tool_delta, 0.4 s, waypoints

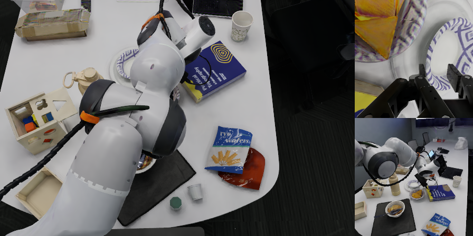R -88 1006 731, -52 84 18, -78 -55 30, 36. Camera 1087, 0 90 45, 100 0 0

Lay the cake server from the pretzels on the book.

R679501442527509506501
